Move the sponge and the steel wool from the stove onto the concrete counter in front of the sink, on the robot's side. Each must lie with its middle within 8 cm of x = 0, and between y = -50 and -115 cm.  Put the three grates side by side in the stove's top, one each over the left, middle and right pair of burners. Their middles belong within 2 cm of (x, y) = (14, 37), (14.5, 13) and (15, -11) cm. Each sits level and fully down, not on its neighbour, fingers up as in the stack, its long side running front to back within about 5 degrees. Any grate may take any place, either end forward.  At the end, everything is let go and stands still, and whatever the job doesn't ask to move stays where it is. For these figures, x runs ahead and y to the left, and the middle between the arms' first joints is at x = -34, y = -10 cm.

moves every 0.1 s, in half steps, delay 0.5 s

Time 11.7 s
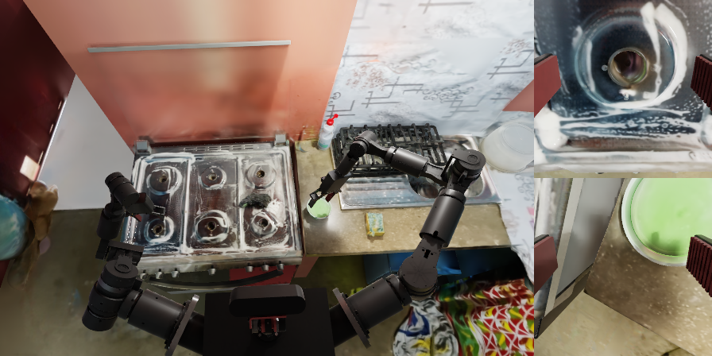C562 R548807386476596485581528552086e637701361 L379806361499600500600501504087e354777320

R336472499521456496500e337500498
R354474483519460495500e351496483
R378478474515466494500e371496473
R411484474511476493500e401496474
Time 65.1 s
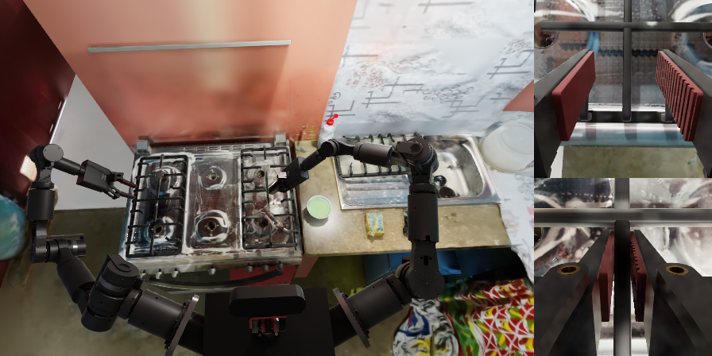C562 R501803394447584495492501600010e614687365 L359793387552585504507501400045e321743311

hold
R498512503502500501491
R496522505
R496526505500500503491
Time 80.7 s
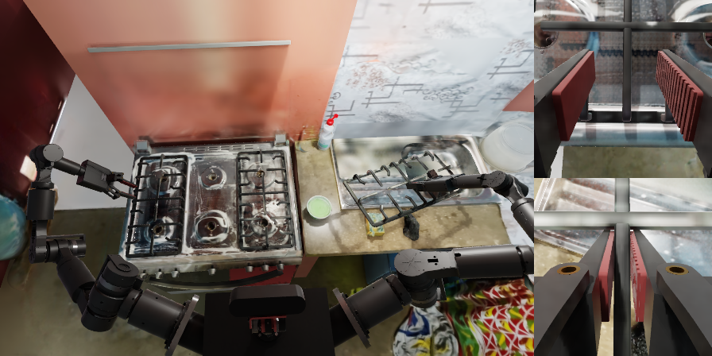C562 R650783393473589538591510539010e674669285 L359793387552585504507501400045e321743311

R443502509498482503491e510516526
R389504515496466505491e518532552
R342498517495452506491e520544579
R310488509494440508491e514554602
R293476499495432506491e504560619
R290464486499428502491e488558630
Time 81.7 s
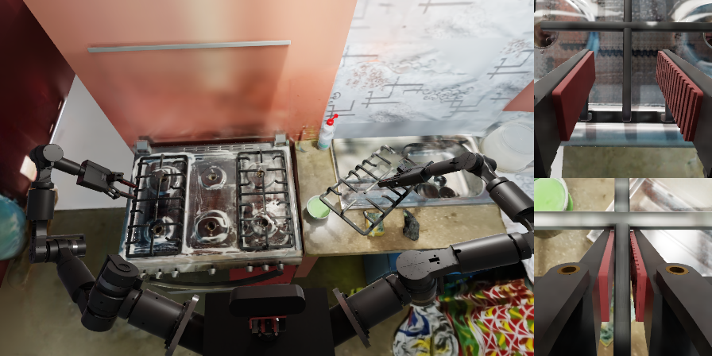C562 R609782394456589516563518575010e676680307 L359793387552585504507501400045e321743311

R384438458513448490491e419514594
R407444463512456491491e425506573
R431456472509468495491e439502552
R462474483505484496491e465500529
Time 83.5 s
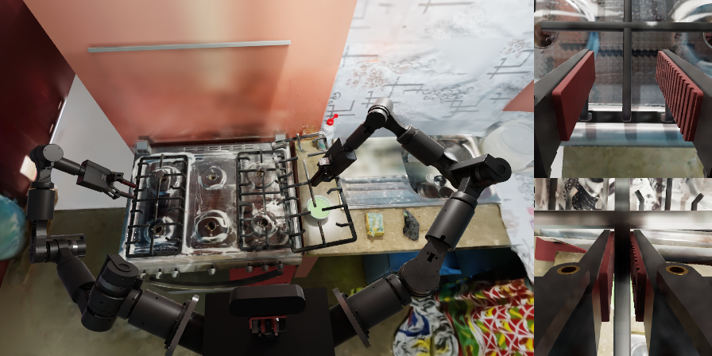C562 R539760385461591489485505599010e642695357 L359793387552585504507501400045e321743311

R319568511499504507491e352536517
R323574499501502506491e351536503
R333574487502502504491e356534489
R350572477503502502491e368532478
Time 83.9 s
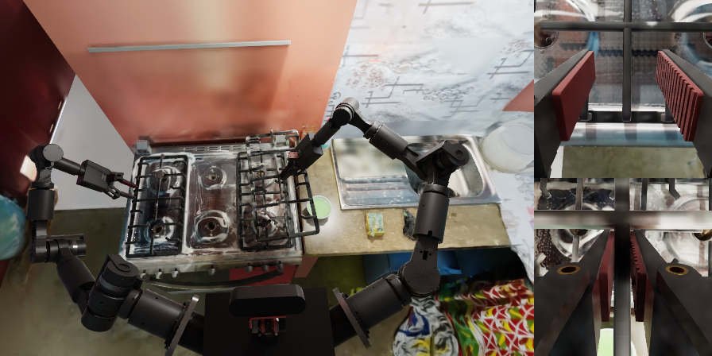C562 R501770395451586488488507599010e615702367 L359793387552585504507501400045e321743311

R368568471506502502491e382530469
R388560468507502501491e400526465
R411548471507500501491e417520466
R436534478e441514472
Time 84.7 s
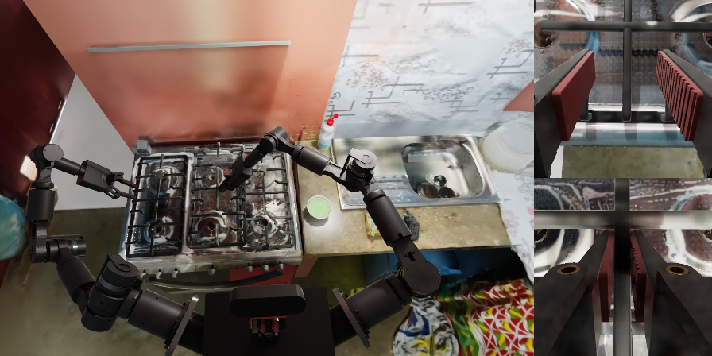C562 R446796391447585495492501600010e570714363 L359793387552585504507501400045e321743311

hold
hold
hold
hold
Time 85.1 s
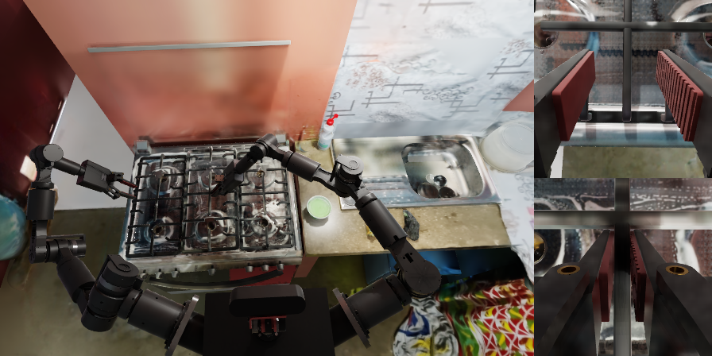C562 R441799389447585495492500600010e563715359 L359793387552585504507501400045e321743311

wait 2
R500510500
R500524500
R500530503501500498491
R500532503
R500530500500500497491
R500530500
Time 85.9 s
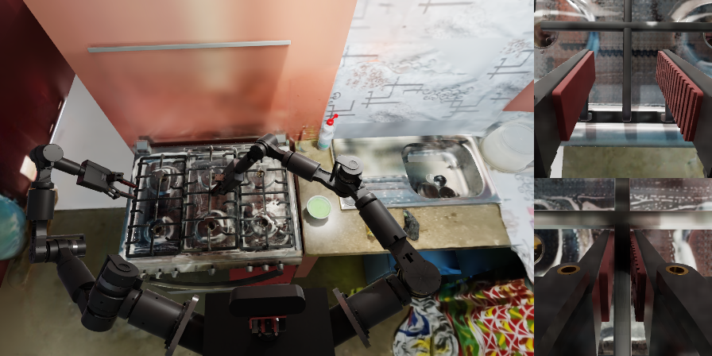C562 R441799389447584496492500600010e563716359 L359793387552585504507501400045e321743311

R500528500
R500516500
R496514499
R490516500
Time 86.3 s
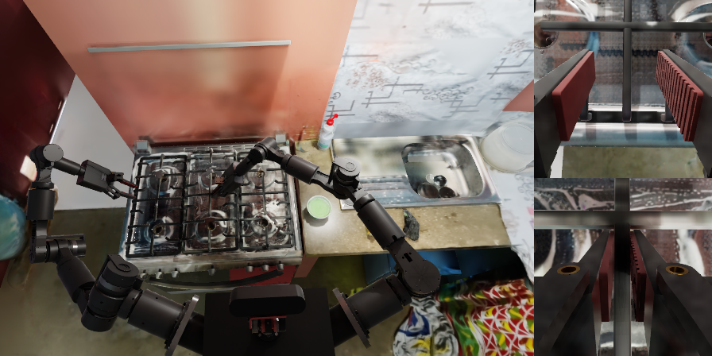C562 R441805389448585496492500600010e562718359 L359793387552585504507501400045e321743311

R488518499
R492512497
R498512499499502502491
R502514501496500505491
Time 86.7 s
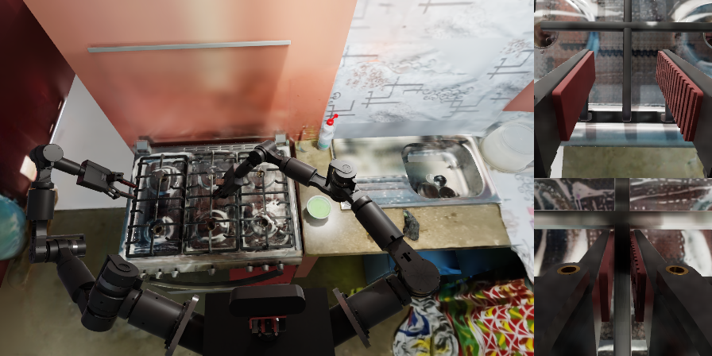C562 R440809390448585496492500600010e560721357 L359793387552585504507501400045e321743311

R504516501496500505491
R504512501
R502504504
R501502508
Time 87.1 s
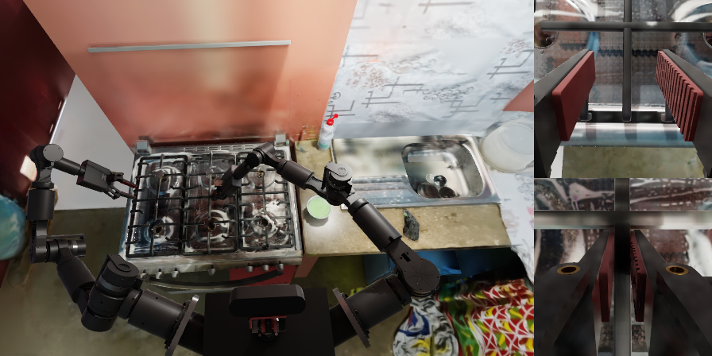C562 R438812389447585496492500600010e558723356 L359793387552585504507501400045e321743311

R501502508
R499500507
R499500507
R499500507502500501491
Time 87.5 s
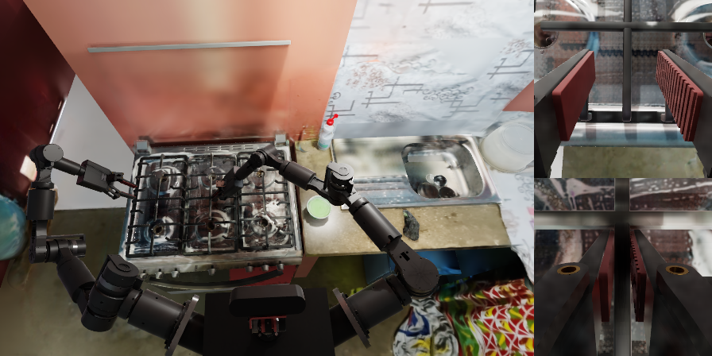C562 R439814390446584495492501600010e559725356 L359793387552585504507501400045e321743311

R499500507
R501502508
R500500510
R500500510
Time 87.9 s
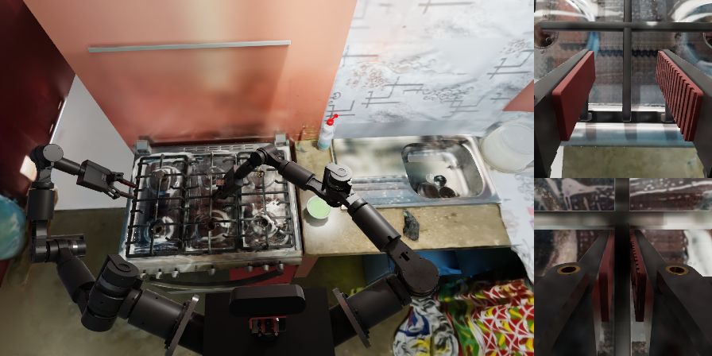C562 R439814391446584494492502600011e557725355 L359793387552585504507501400045e321743311

R501502508
R502504507
R504504505504500498491
R504504505
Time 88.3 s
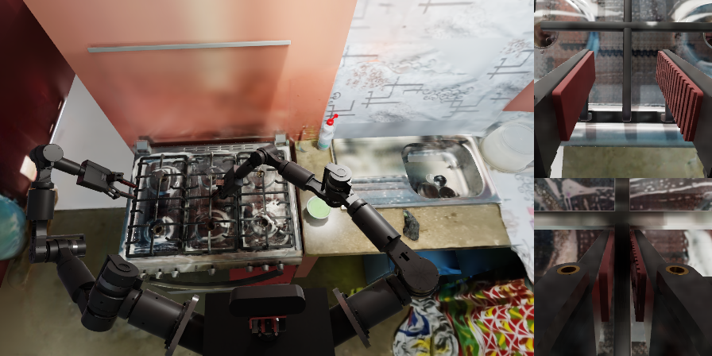C562 R439814391445583493492503600011e557725355 L359793387552585504507501400045e321743311

R504504505
R505506504
R505506504
R505506504
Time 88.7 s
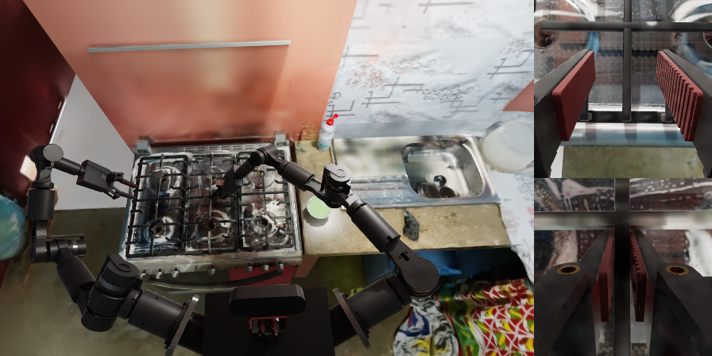C562 R439815391445584494492502600011e557725355 L359793387552585504507501400045e321743311

R506506505502500497491
R506504505
R505504504
R505504504
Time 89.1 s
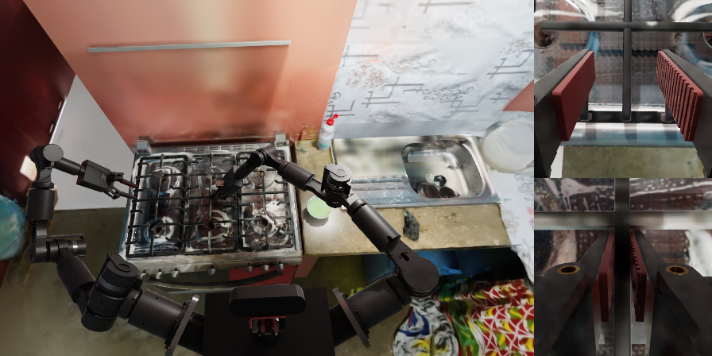C562 R439815391446584495492501600011e557725355 L359793387552585504507501400045e321743311

R506504505
R505504504
R505504504
R505504504
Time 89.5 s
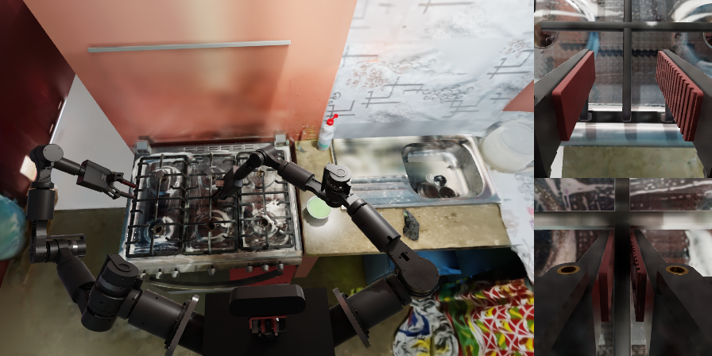C562 R439815391446584495492501600011e557725355 L359793387552585504507501400045e321743311

R505504504
R505504504
R505504504
R505502504
R505504504
R505504504
R505504504
R503504502
R502500501500500500537
R500498500500500500537
R502498501500500500530
R502500497500500500511
R505504494
R505506496
R505508496
R504508495
R504508495
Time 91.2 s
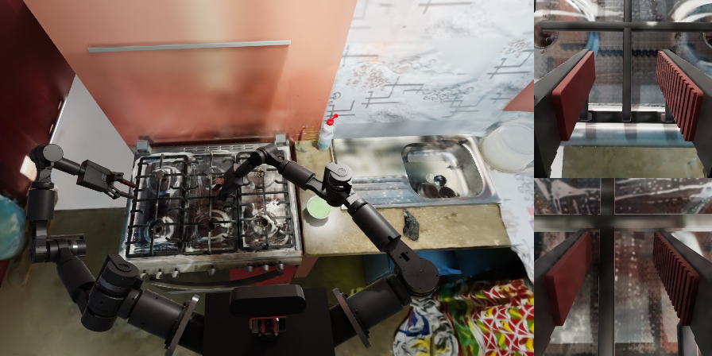C562 R439813393445583497493499600045e558724356 L359793387552585504507501400045e321743311

R504504498
R504504498
R502506497
R502504497
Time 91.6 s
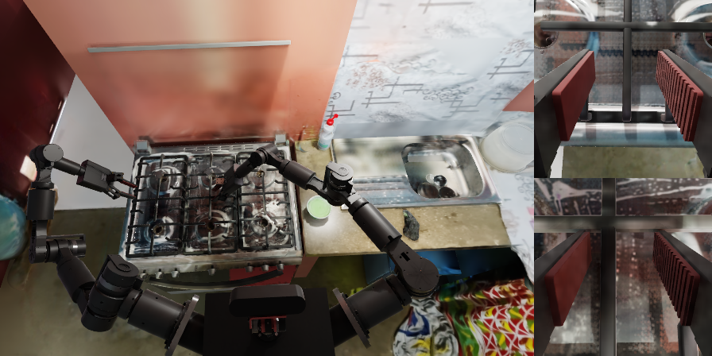C562 R439813393445583497493499600045e558724356 L359793387552585504507501400045e321743311

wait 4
R506486505e506492505
R521452512e533472523
R543420513e565452540
R561408509e587442545
R568420504e587444538
R553450501e561462522
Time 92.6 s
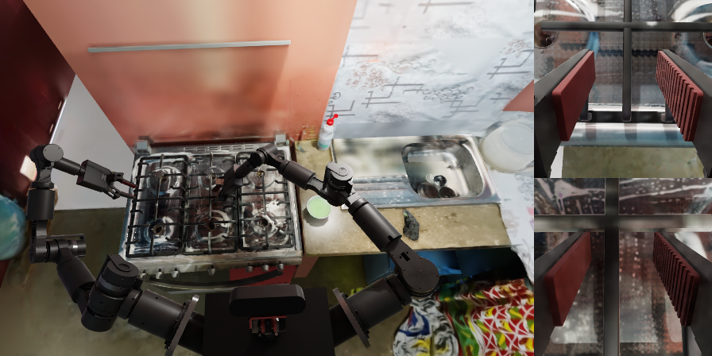C562 R439813392445584496492499600045e561722358 L359793387552585504507501400045e321743311

R524480501e525484510
R506496502
hold
hold
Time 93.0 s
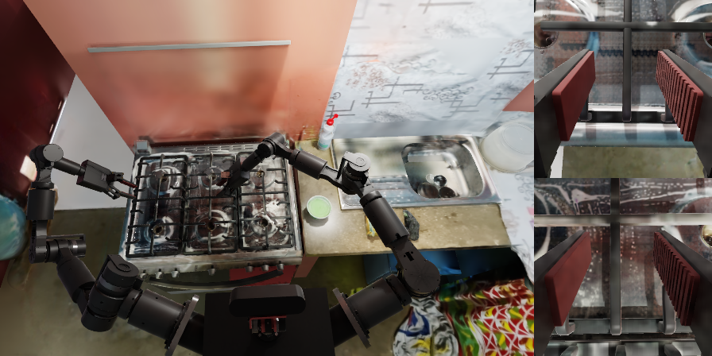C562 R451795393445583496493500600045e572714364 L359793387552585504507501400045e321743311

hold
hold
hold
hold
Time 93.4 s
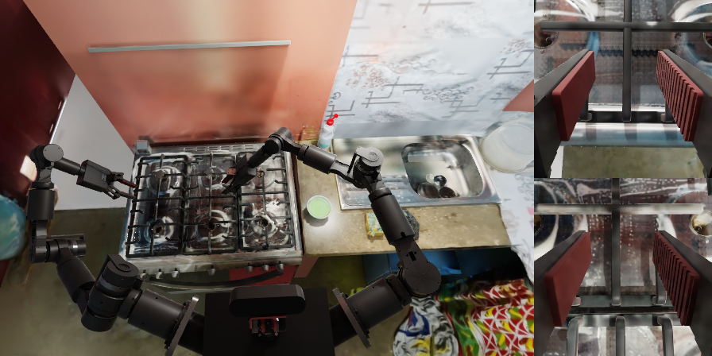C562 R453794394445583497493499600045e578711366 L359793387552585504507501400045e321743311

hold
hold
hold
hold
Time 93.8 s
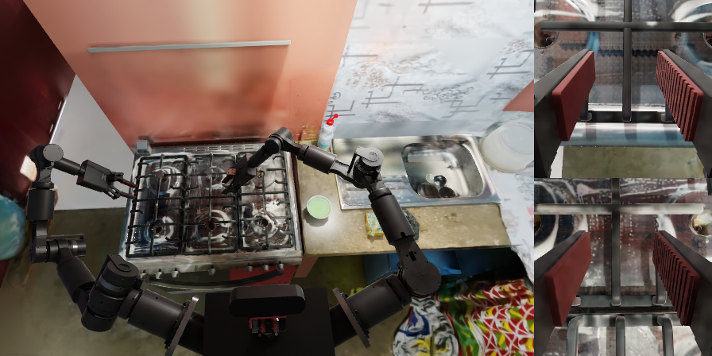C562 R453794394445583497493499600045e578711366 L359793387552585504507501400045e321743311

hold
hold
hold
hold
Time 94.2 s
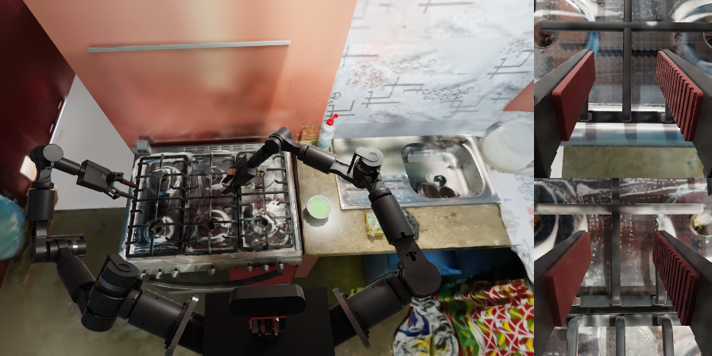C562 R453794394445583497493499600045e578711366 L359793387552585504507501400045e321743311

done
